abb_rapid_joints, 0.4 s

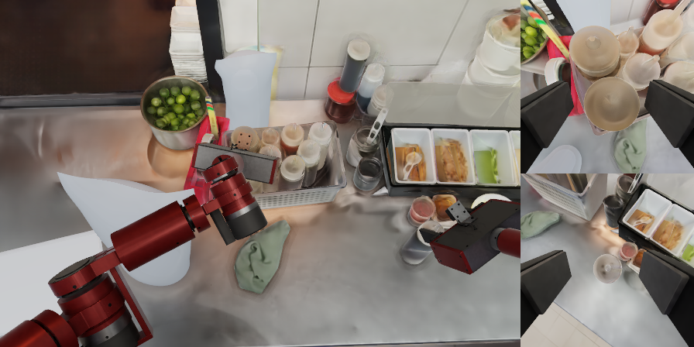R joints 33 48 99 105 -58 -3 -11, 400 -369 216, 47 29 -83, 53 -85 1, 68. L joints -143 -125 150 -40 -9 74 -52, 563 2 194, 49 -13 -86, -26 -97 0, 70. Camera 65 -11 1197, 42 -2 -91, -4 -100 0
T_ROB_R: MoveAbsJ [33.0,47.8,98.6,105.4,-58.1,-2.8,-10.7], vmax, fine, tool0;
T_ROB_R: g_MoveTo 67.6;
T_ROB_L: MoveAbsJ [-143.3,-124.6,150.4,-40.2,-8.7,74.4,-51.6], vmax, fine, tool0;
T_ROB_L: g_MoveTo 70.0;

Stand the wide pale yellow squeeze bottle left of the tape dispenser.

T_ROB_R: g_MoveTo 66.5;
T_ROB_L: MoveAbsJ [-141.0,-125.1,149.7,-39.2,-6.4,72.9,-51.5], vmax, fine, tool0;
T_ROB_L: g_MoveTo 69.0;
